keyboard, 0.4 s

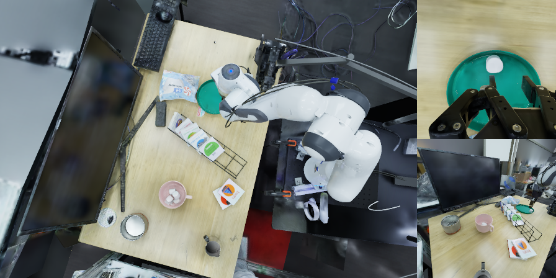R 88 1333 377, 1 100 -2, -18 -2 -98, 43. Camera 1406, 0 99 13, 100 0 0

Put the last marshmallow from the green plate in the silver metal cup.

> d5 f2 w3 q1 x1
